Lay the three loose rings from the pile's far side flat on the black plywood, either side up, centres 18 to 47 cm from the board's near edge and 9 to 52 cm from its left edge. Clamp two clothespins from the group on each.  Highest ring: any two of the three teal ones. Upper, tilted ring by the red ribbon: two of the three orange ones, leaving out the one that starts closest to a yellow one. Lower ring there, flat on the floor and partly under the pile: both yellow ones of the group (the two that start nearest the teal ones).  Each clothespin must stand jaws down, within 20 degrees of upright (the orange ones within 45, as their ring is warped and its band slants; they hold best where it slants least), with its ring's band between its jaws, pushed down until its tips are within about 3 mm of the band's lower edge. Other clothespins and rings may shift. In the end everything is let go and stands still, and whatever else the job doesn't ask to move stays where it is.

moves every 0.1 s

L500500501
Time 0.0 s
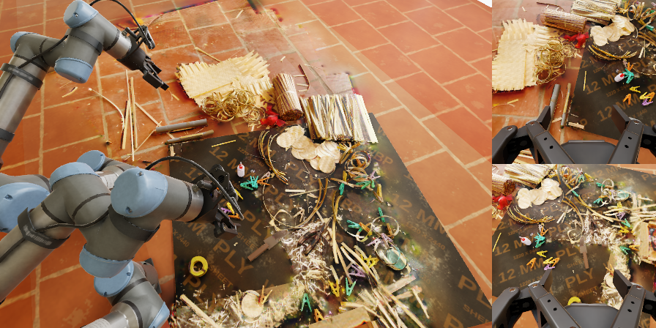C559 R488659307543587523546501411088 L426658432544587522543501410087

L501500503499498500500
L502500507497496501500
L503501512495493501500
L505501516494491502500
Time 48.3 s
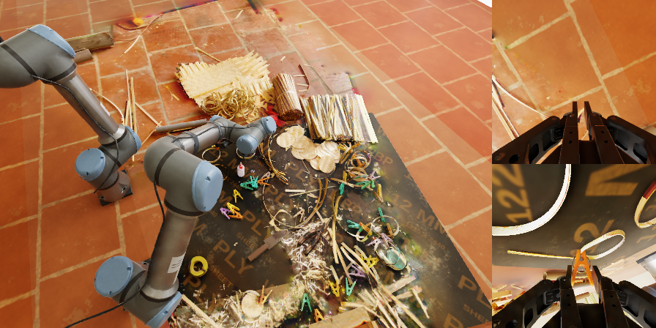C559 R464753431428567518451468419038 L241698489500600500400500507012

R500500500500500500524
R499500500500500500512
hold
hold
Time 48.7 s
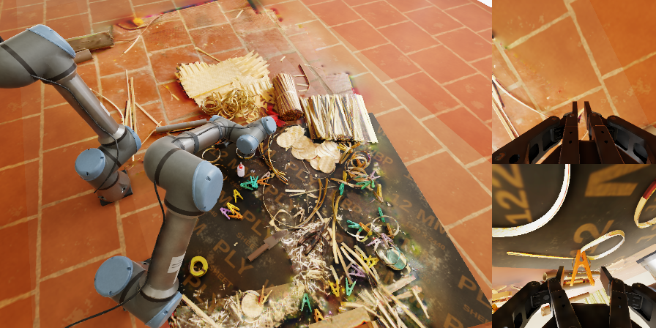C559 R464754431427566518451468419056 L241698489500600500400500507012

hold
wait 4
R503480498500501499500
R505460496500503499500
R516454486500510497500
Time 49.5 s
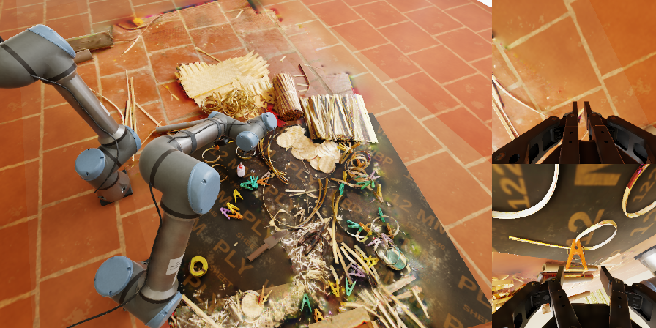C559 R465745430429567520448469420056 L241698489500600500400500507012

R525465477500516495500
R531472470500520493500
R531473470500520493500
R532472470500520493492
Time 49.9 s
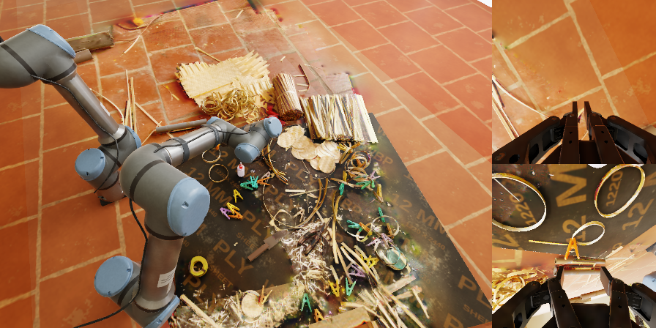C559 R476734420441573535429474435056 L241698489500600500400500507012

R533473470500520493492
R532472470500520493492
R532473470500521493500
R532473470500521493500
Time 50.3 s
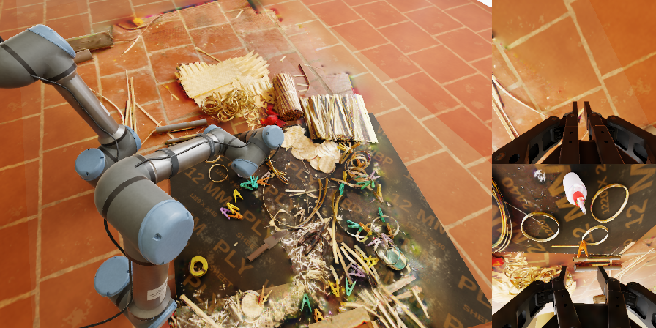C559 R488723410459577549412481456048 L241698489500600500400500507012

R532473470500520493500
R532473470500520493500
R532473470500520493500
R520483481500513496500
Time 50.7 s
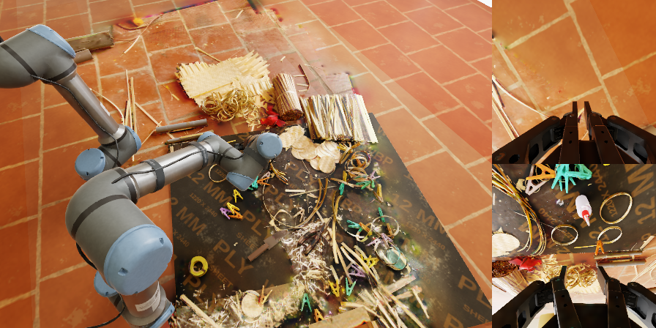C559 R499713399480580556403490479048 L241698489500600500400500507012

R508493491500505498500
R500502499
R500502499
hold
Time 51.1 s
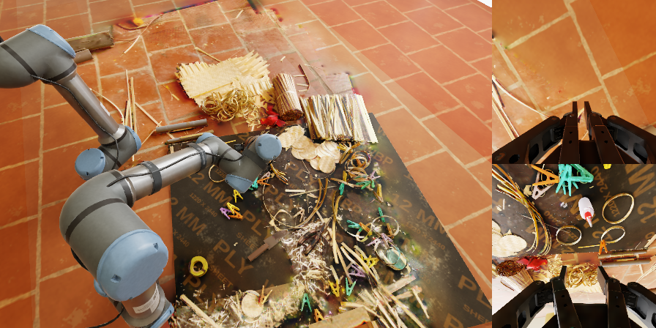C559 R500712398482580557402491481048 L241698489500600500400500507012

hold
R502507499500501500500
R506520499500503499500
R512537498500506498500
R516553495499509497500
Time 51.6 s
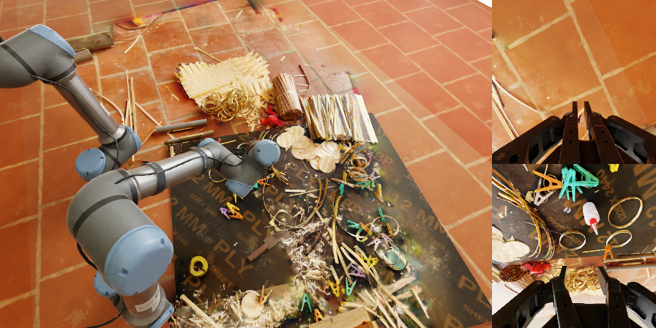C559 R503721398486580558401493486048 L241698489500600500400500507012

R517561491499511496500
R516564487500513496500
R513560484500513496500
R510552483500512497500
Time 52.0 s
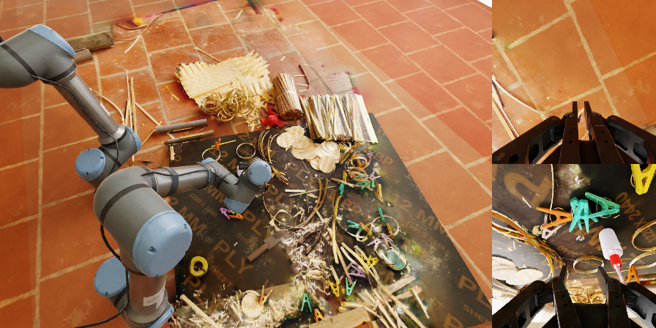C559 R508743393499581559400498501048 L241698489500600500400500507012

R506539484500509497500
R503525489501506498500
R502511494
R501503499
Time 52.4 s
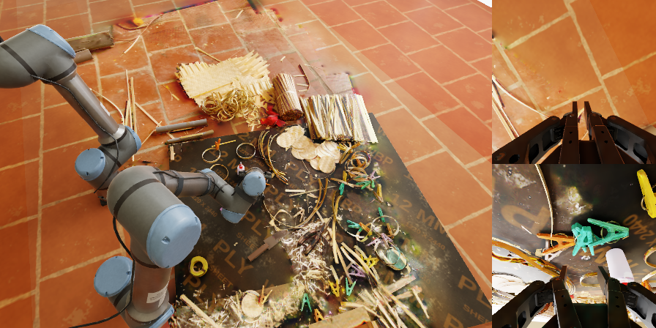C559 R509751390505581559400500508048 L241698489500600500400500507012

hold
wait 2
R500506500
R499512501
R499511500
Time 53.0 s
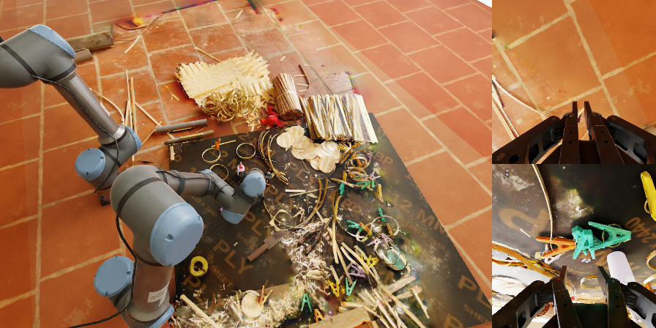C559 R509754390505581559400500508048 L241698489500600500400500507012

R498510500
R499509500500501500500
R499510501
R499509501
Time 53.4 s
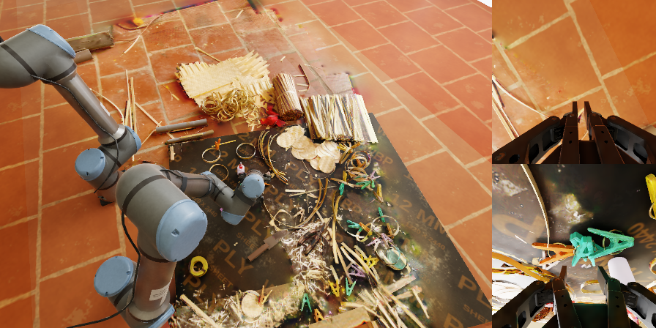C559 R509757390506580559400500509048 L241698489500600500400500507012

R498508500
R498507500
R499504500501500501460
R500502500501500501460
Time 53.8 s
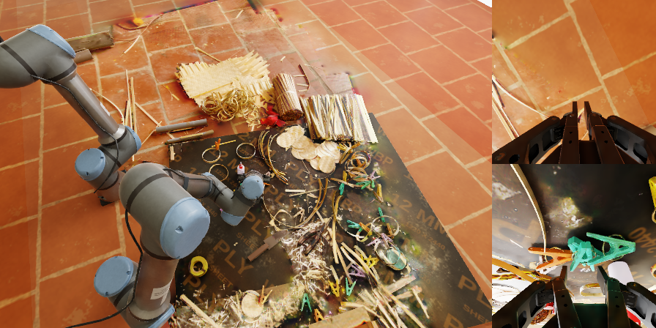C559 R508759390505580559400500509039 L241698489500600500400500507012

R500501499500501500460
R500500500500501500469
R500500500500500500484
R500500500500500500484
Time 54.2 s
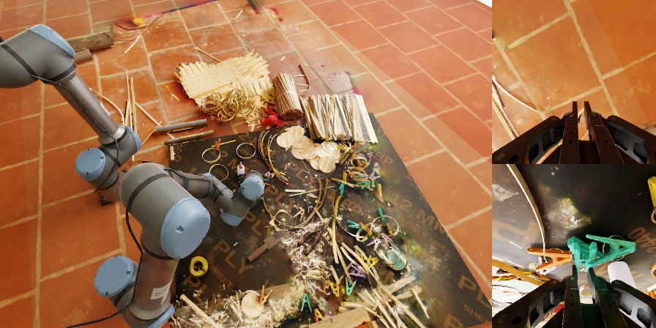C559 R508759390505580560400499510017 L241698489500600500400500507012

R500500500500500500484
R500500500
hold
hold
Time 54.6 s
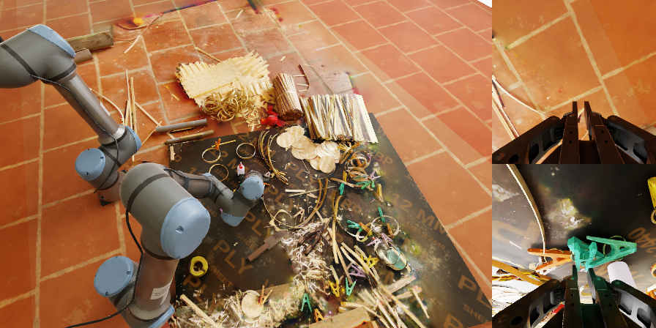C559 R508759390505580560400499510017 L241698489500600500400500507012

hold
R505496499
R510492498
R510483491
R506476484
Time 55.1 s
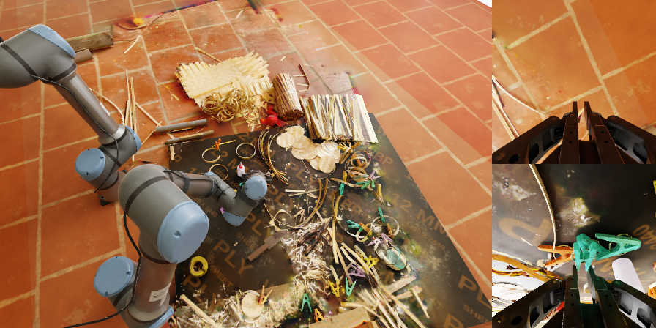C559 R511755388505580559400499510017 L241698489500600500400500507012

R501482481
R499493482500501500490
R497502484
R497501484500502499490
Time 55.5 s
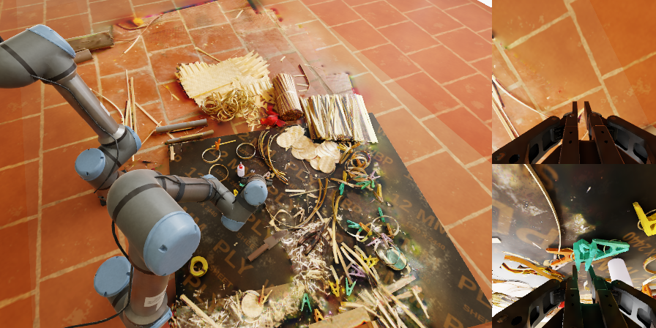C559 R511753382506580559401499511017 L241698489500600500400500507012

R497501484
R498501484
R498501484499501500490
R498500487
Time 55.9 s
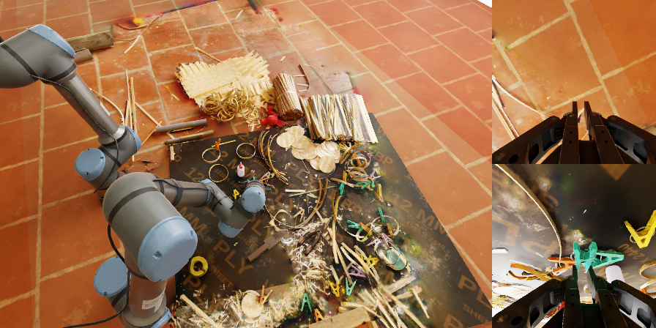C559 R510753376507581559401500512017 L241698489500600500400500507012

R498500488
R499501489
R498501489500501500490
R498501490
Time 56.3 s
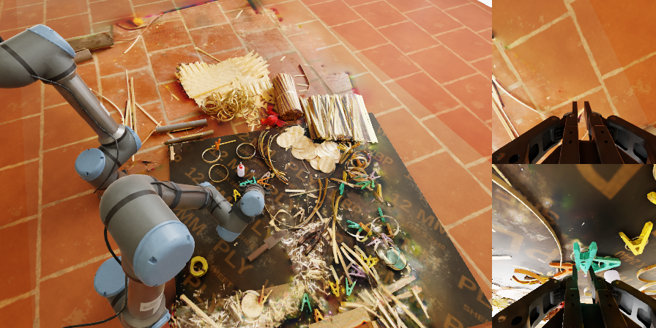C559 R509754372508581558401500513017 L241698489500600500400500507012

R498500491
R499500492
R499500493
R499500493
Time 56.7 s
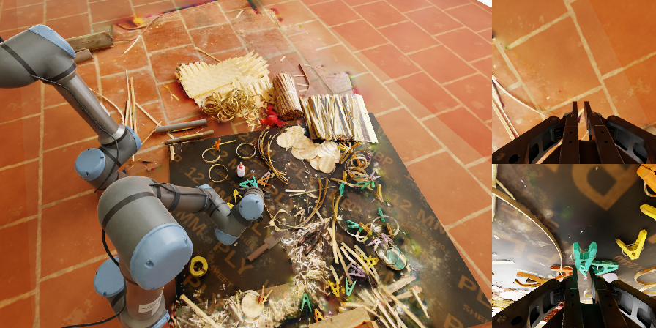C559 R509754369508581558401500514017 L241698489500600500400500507012

R499500494
R499499494500501500490
R499500495
R499500495
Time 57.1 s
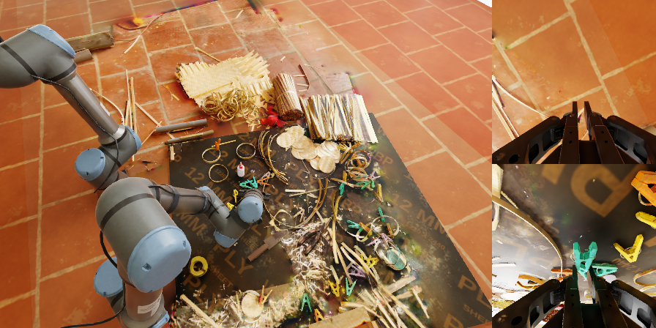C559 R508755367508581558401500514017 L241698489500600500400500507012

R500500496
R499500497
R500499497
R499500497
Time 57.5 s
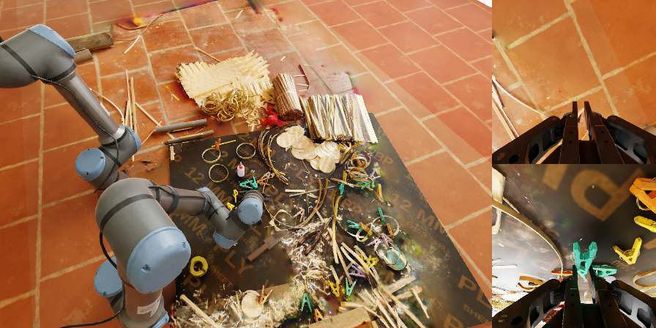C559 R508755366509581558401500515017 L241698489500600500400500507012

R500499497
R499500497
R499499497
R499500497
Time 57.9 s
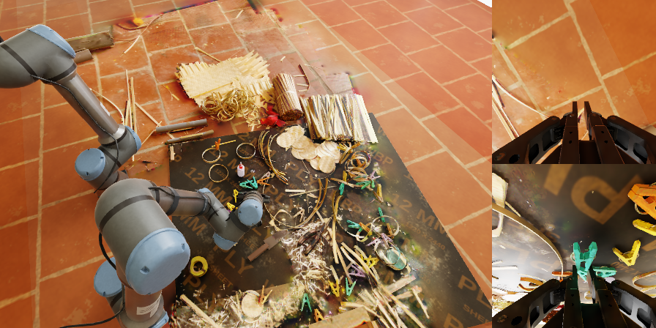C559 R508755365508581558401500515017 L241698489500600500400500507012

R499499498
R499500497
R499500497
R500500497
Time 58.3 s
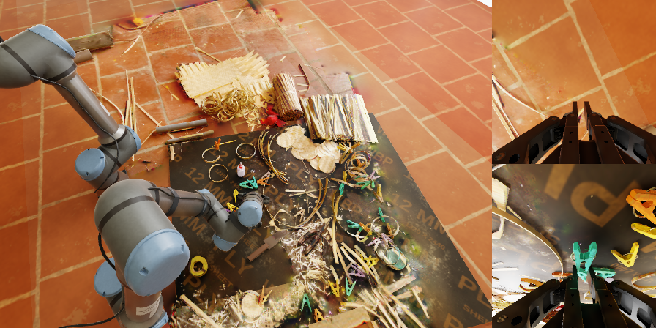C559 R508755364509581558401500515017 L241698489500600500400500507012

hold
hold
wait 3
R500505499
R500510500
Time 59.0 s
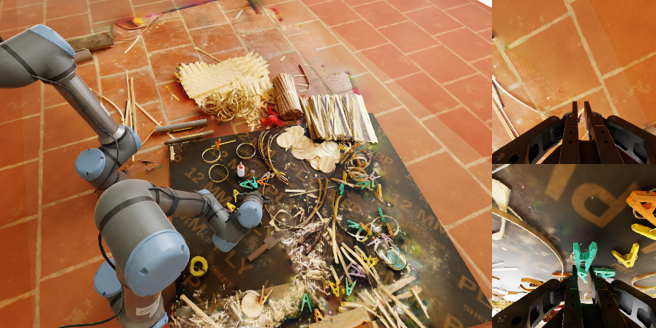C559 R508756363509581558401500514017 L241698489500600500400500507012

R499512500
R499511500
R499511500
R500509500
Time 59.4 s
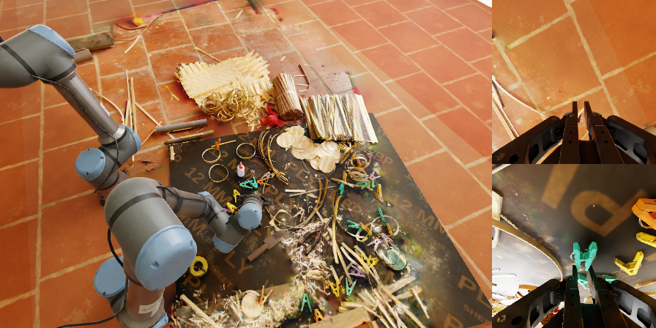C559 R508759363509581558401500514017 L241698489500600500400500507012

R500507500
R500505500
R500504500500501501532
R499503500500501501532
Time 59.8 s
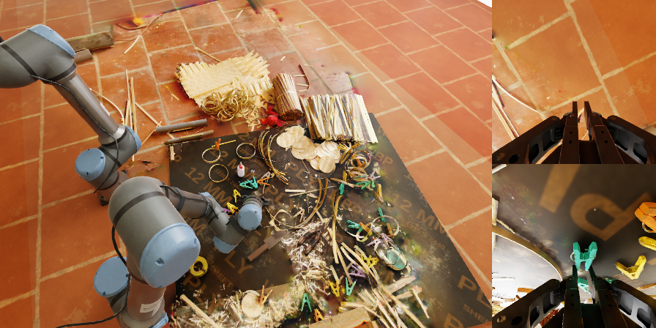C559 R508761363509581558401500515022 L241698489500600500400500507012

R499502500500501500532
R500501500500500500521
R500501500500500500509
hold
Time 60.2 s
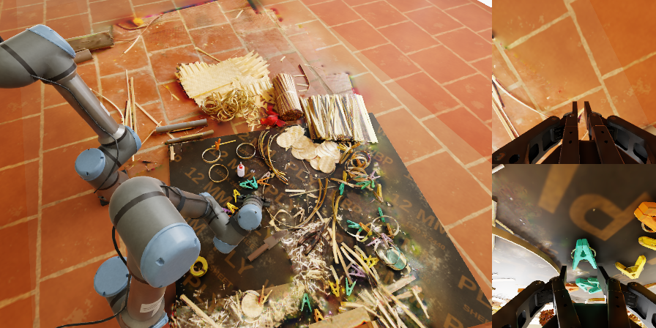C559 R508761363509581558401500515048 L241698489500600500400500507012

hold
hold
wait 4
R500489500496500501500
R500478499493500501500
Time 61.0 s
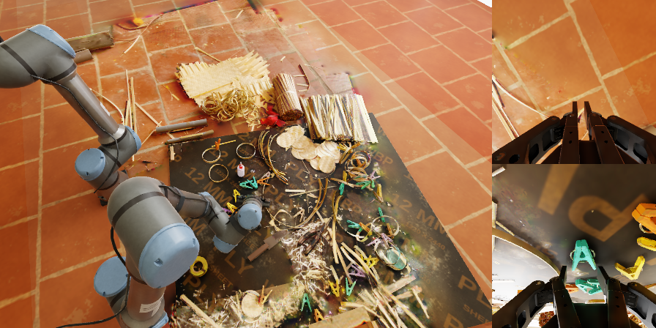C559 R508760363508583556401499515048 L241698489500600500400500507012

R500478499487500501500
R500490499483500502500
R500497499479500503500
R501497499479500503500
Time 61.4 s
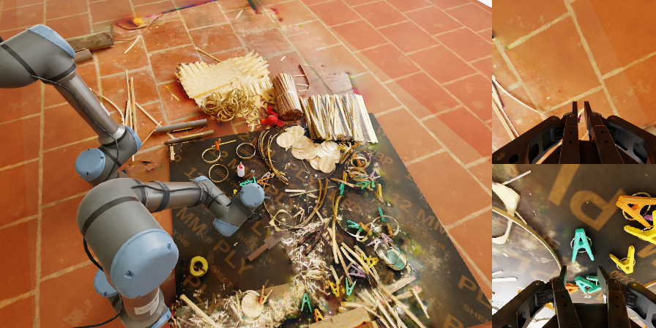C559 R508756362505593536401499515048 L241698489500600500400500507012

R501497499480500502500
R500498499480500502500
R500498498480500503500
R500497498479500503500
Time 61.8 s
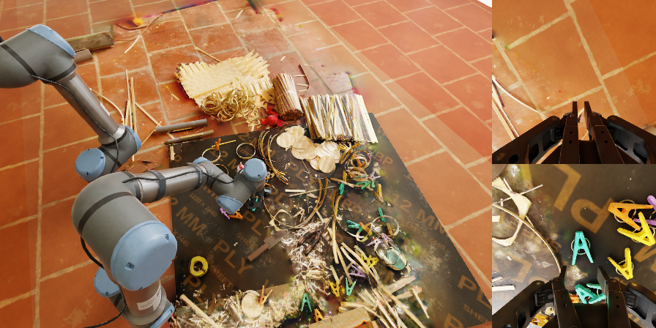C559 R507756362501599510401500515048 L241698489500600500400500507012

R500498498479500503500
R500499499479500503500
R500499499480500503500
R500499498480500503500
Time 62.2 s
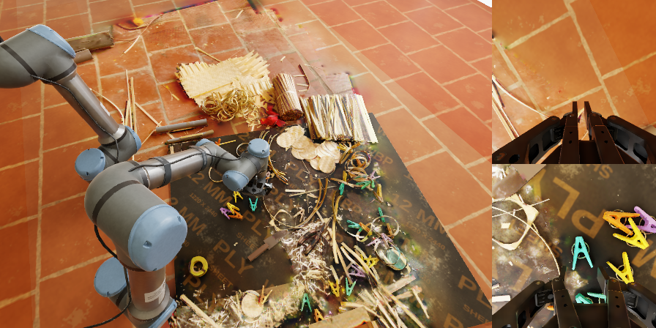C559 R507755361497599484401500516048 L241698489500600500400500507012

R500499498480500503500
R500499498479500503500
R500499499479500503500
R500499498479500503500
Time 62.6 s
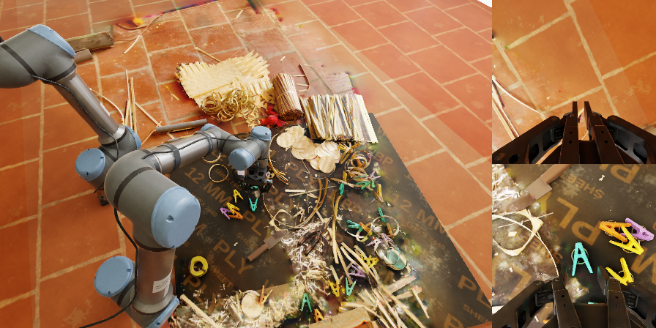C559 R507755360494592461401500516048 L241698489500600500400500507012

R500499498480500503500
R500499498479500503500
R500498499479500503500
R500499499479500503500
